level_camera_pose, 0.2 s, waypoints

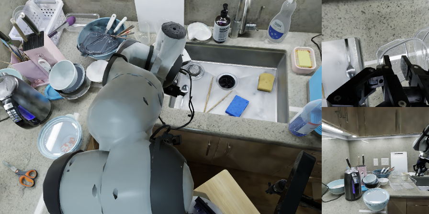R -101 804 482, -24 97 6, -92 -25 29, 22. Camera 964, -10 89 43, 99 11 0
R475701371476597506408475529022

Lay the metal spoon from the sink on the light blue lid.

R484708380472596506407472522022
